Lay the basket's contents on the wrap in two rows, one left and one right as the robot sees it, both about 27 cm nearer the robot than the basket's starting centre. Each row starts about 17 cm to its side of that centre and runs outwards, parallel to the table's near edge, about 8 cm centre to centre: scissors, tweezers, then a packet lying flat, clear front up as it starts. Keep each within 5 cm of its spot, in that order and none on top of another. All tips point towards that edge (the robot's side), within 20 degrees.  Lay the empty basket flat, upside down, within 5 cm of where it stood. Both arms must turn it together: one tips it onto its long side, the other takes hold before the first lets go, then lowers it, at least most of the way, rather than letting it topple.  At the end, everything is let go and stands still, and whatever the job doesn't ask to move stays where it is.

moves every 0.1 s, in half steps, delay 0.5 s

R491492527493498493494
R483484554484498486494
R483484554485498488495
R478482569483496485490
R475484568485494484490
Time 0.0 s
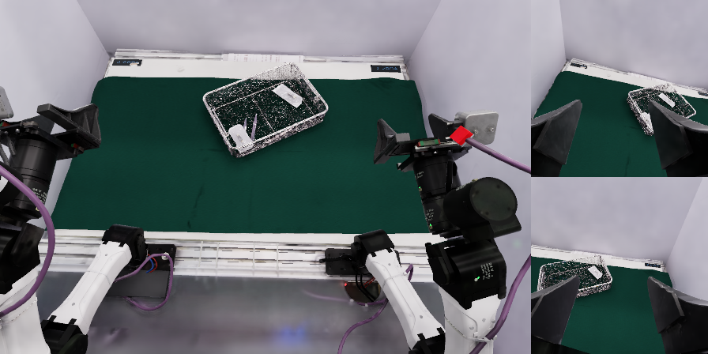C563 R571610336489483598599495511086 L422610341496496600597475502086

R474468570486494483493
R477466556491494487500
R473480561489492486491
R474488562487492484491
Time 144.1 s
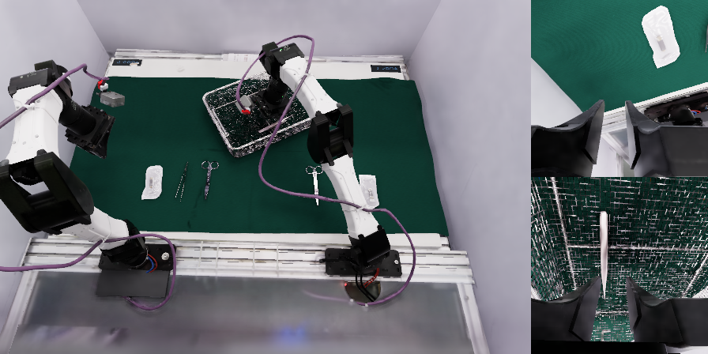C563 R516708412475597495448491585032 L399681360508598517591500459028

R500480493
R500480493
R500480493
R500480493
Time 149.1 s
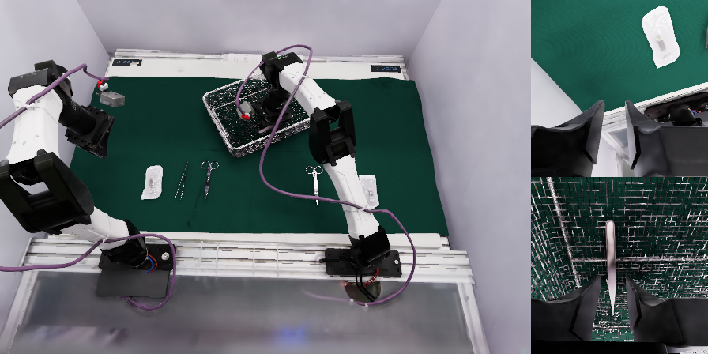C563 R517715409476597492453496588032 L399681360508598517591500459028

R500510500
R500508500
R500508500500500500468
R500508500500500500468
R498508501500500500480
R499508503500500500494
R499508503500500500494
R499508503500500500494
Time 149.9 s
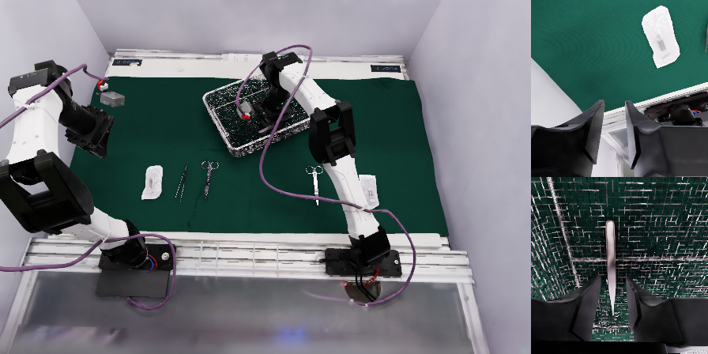C563 R517715409476597491453496588027 L399681360508598517591500459028

R498492501504500502494
R498476501507498503494
R498454501510500505494
R498432501513500506494
R498406501517500508494
R498380501520500509494
R500382500520500509494
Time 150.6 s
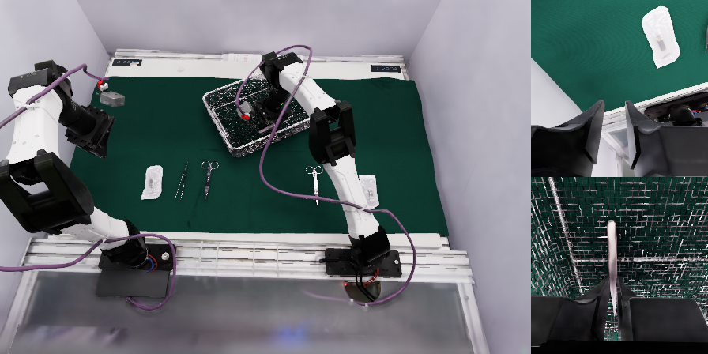C563 R517715409476597491453497588008 L399681360508598517591500459028

R499388503520500509494
R500402500516500506494
R500420500513500506494
R502430499510500505494
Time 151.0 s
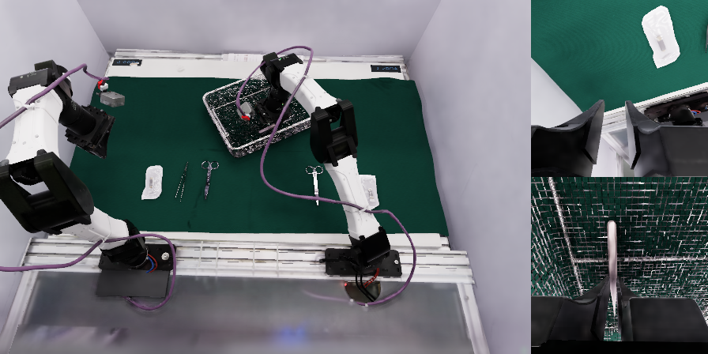C563 R517715409476597492453495588008 L399681360508598517591500459028

R502430499510500505494
R502432499510500505494
R502438499509500503494
R502454499507500503494
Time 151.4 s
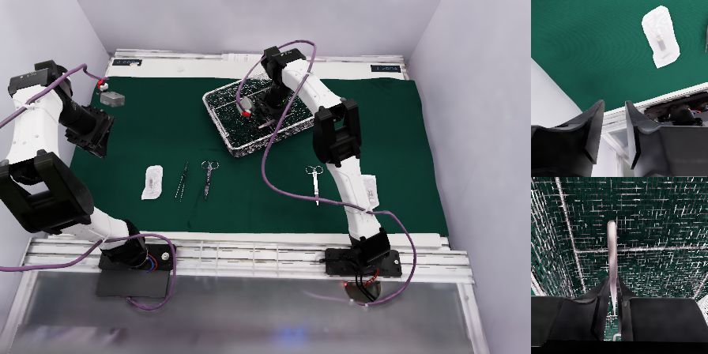C563 R517709409474597496454491588008 L399681360508598517591500459028

R502480499
hold
R499506503
R498506504
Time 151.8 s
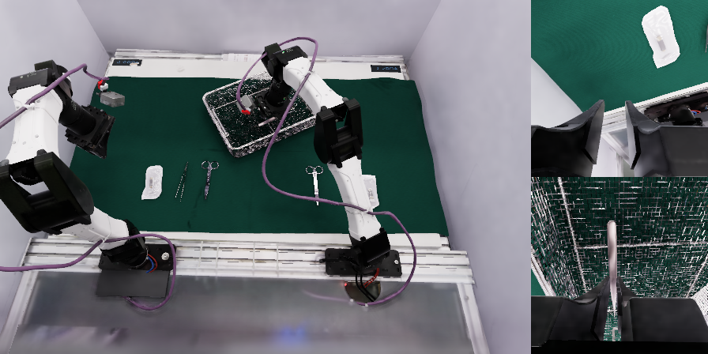C563 R517704409473596499454488588008 L399681360508598517591500459028

R498506504
R498506504
R499508503
R499508503
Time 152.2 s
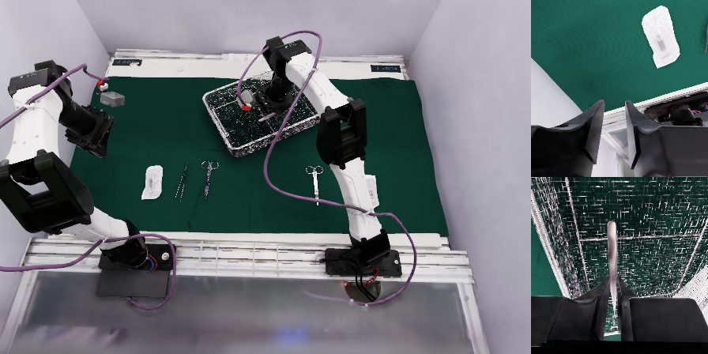C563 R517699409472596501454486588008 L399681360508598517591500459028

R499510503
R499510503
R499510503
R499486503504500502494
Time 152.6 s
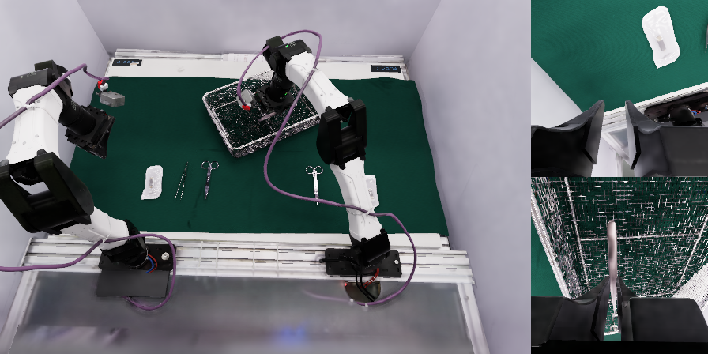C563 R517699409472596501454485588008 L399681360508598517591500459028

R500462500509500503494
R512428497513510506494
R525396491517520508494
R546392482515536509494
R560400475512548507494
R572432472505558504494
R575464473499562503494
R573486469496564500494
R570488464496564500494
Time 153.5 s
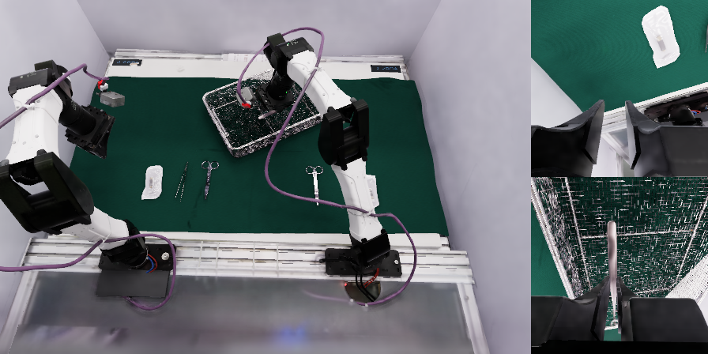C563 R518694408470595504457483588008 L399681360508598517591500459028

R567482464499564503494
R566478462500566504494
R565478460503566505494
R562482460503566505494
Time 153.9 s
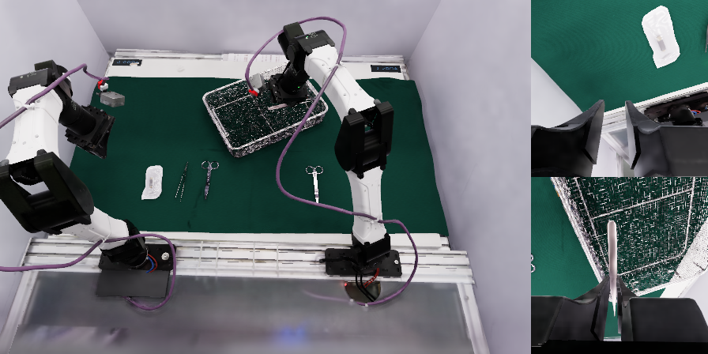C563 R527684403470595512479481596008 L399681360508598517591500459028

R560492456502566503494
R559496455502564503494
R556500454503566505494
R557504451503566505494
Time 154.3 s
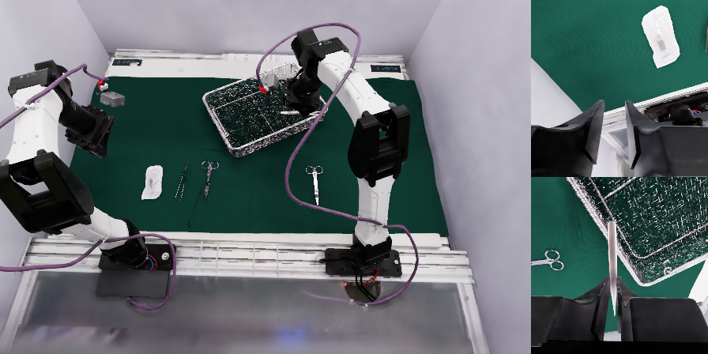C563 R537684396474595515507487599008 L399681360508598517591500459028

R554506451504566507494
R551508450504566507494
R548512450506566506494
R546516449506566506494
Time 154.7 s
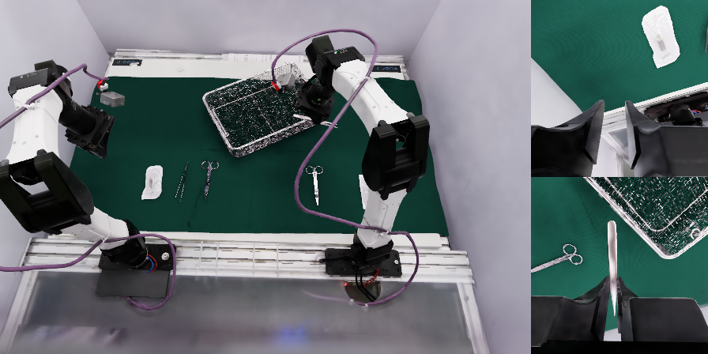C563 R545684389478596519535489593008 L399681360508598517591500459028

R544522450506566506494
R544524450506566506494
R542528451506566506494
R539530451506566506494
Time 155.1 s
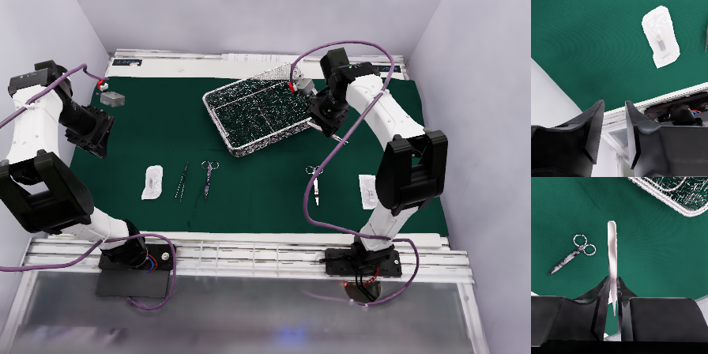C563 R553686379482596523561492579008 L399681360508598517591500459028

R537534450507566507494
R537536450509566506494
R535542451509566506494
R534546454509566506494
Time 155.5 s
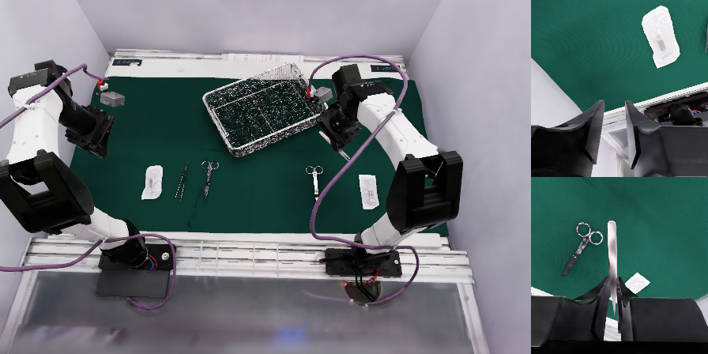C563 R559689370486595526581496559008 L399681360508598517591500459028

R530560462505558504494
R526566471501550502494
R521564481500542500494
R516558495501530497494
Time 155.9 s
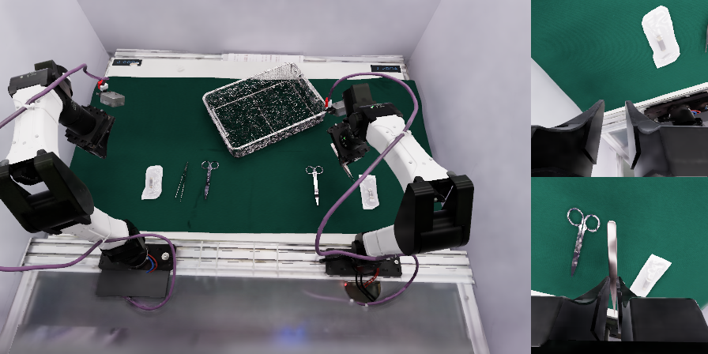C563 R563694360491595529594499533008 L399681360508598517591500459028

R512552504500520496494
R511548510500512496494
R512544507498508494494
R511534502501506494494
